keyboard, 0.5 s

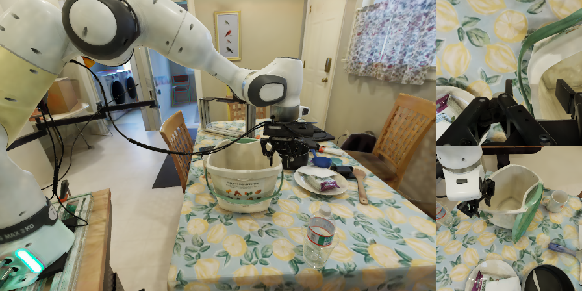R 196 375 608, 1 100 0, -97 1 24, 50. Camera 577, -3 43 90, 100 6 0

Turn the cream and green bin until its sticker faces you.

> a1 x40
